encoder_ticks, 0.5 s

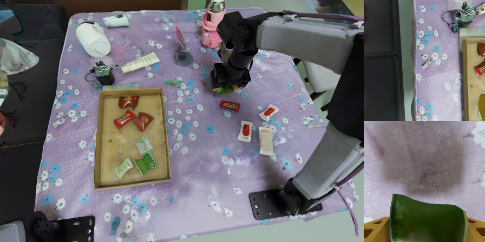R joints 16 113 84 -55 0 18, 373 -203 53, 9 3 -100, -3 -100 -3, 50. L joints 12 78 102 -85 6 11, 275 347 319, 49 -1 -87, -2 -100 0, 93. Camera 29 12 559, 41 -10 -90, -13 -99 5
2229,3333,3000,1418,2046,2250,50,2180,2932,3206,1078,2120,2174,93

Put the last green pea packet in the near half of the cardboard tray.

2230,3310,3004,1418,2048,2251,48,2180,2932,3206,1078,2120,2174,93
